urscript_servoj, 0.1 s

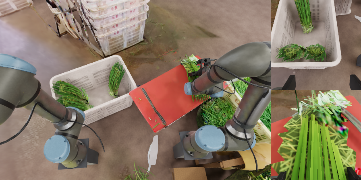R joints -92 -116 -139 15 94 -5, 508 -493 432, 53 4 -85, 6 -100 -1, 86. L joints -14 -94 -100 -104 71 150, 302 675 666, 20 -53 -82, -93 -36 0, 88. Camera -119 -15 1387, 48 -1 -88, -7 -100 -2
servoj([-1.5978, -2.0208, -2.4232, 0.2621, 1.6377, -0.0804]) # right
rq_move(5) # right
servoj([-0.2384, -1.6358, -1.7507, -1.8118, 1.2422, 2.6155]) # left
rq_move(0) # left

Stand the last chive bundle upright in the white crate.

servoj([-1.5978, -1.9891, -2.4225, 0.2297, 1.6377, -0.0804]) # right
rq_move(120) # right
